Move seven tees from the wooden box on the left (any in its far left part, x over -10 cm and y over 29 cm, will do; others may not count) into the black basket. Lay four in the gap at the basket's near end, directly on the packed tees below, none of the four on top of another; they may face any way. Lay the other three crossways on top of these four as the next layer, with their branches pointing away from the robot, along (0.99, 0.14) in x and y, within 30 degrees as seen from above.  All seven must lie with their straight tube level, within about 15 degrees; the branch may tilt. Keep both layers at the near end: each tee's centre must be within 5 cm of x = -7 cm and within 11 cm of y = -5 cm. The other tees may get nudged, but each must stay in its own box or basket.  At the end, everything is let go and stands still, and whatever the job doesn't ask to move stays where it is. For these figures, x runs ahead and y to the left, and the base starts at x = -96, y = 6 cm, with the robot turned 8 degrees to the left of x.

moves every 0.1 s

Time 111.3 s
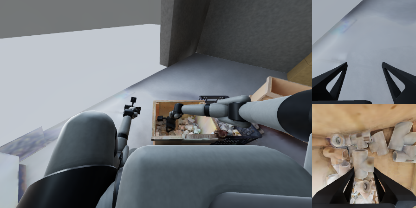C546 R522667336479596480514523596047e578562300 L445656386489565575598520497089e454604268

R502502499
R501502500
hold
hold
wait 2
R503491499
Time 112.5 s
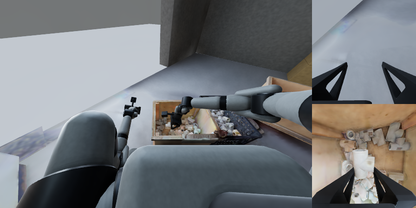C546 R530648334477595481513522597047e590547297 L445656386489565575598520497089e454604268

R534448498501499502490
R535449498501498503490
R540452497501498503490
R542454496502499503490
R547460495502499503490
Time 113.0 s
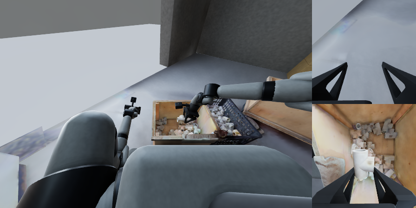C546 R549624332472595483509520598047e604526283 L445656386489565575598520497089e454604268

R550465494501498503490
R556473494501498503490
R558479493502498503490
R560489492502498503490
R563495492501498503490
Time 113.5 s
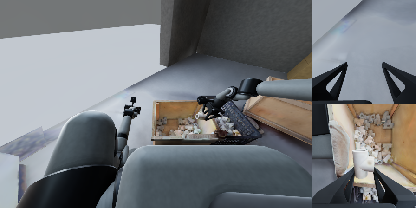C546 R573613330467593485504517598047e611515266 L445656386489565575598520497089e454604268

R562500492501498503490
R561504491501498503490
R559508491501498503490
R559511491501498503490
R548526490500497503490
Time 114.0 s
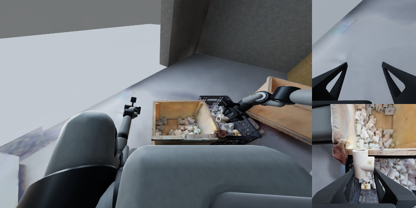C546 R607616326461592488501513599047e614518261 L445656386489565575598520497089e454604268

R537539490500497503490
R512550491499497502490e505535516
R493554496e503536516
R487544498500498502490
R494533498
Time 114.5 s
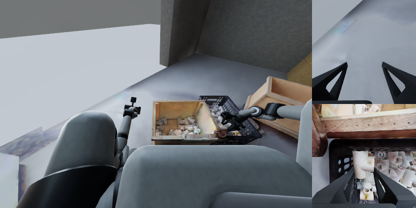C546 R612639322460590486498514599047e615532267 L445656386489565575598520497089e454604268

R499515501
R499502505
R498499504
R499498504
R499498504
R499499504
R500499503
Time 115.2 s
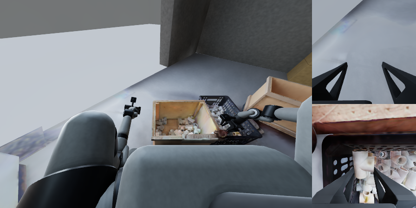C546 R612641323460591487498514599047e615534268 L445656386489565575598520497089e454604268

hold
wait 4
R501503500502501498490
R501505500505501497490
R500506500507501496490
R505507497506502495490
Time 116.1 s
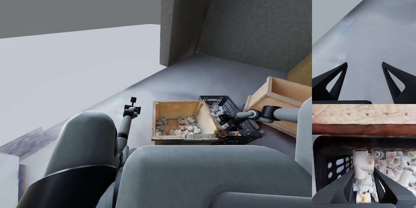C546 R611642324462592493498506600047e615533268 L445656386489565575598520497089e454604268

R504506498503502497490
R502506498
R502511498
R501516498
R500517497
